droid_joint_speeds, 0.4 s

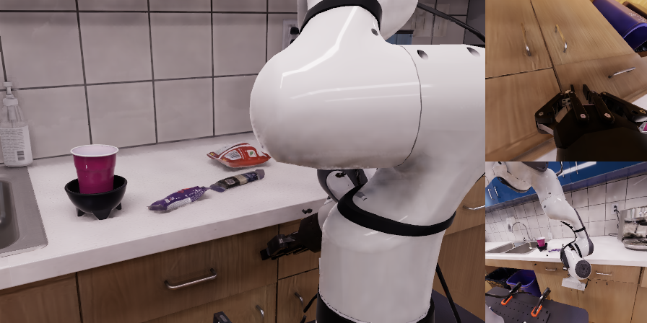R joints -20 42 -14 -133 113 121 -146, 472 -160 77, 69 40 -60, -25 91 32, 27. Camera -309 310 568, 85 -44 -29, -46 -89 0

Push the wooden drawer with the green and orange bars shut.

[0.01, -0.01, 0.00, 0.01, 0.01, -0.01, -0.01, 0.68]
